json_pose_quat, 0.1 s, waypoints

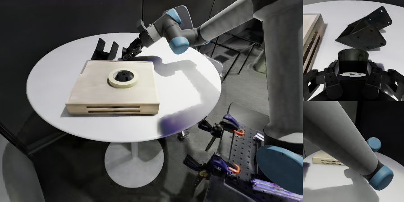R 766 -137 38, 64 44 -63, 56 -83 0, 55. Camera 322 431 388, 32 -65 -69, -87 -49 7
{"arm": {"position": [0.766, -0.137, 0.038], "rotation": [0.128, -0.863, -0.266, -0.411], "gripper": 0.055}}

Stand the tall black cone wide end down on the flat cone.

{"arm": {"position": [0.737, -0.096, 0.108], "rotation": [0.108, -0.884, -0.279, -0.359], "gripper": 0.015}}
